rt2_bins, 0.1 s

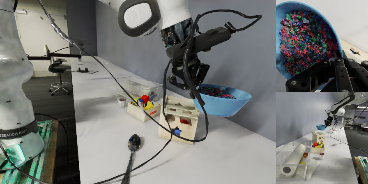R 554 -328 223, 40 -13 -91, -85 31 -42, 3. Camera 211 -623 360, 42 85 -32, 90 -42 5

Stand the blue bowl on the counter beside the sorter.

0 131 118 127 128 128 120 255
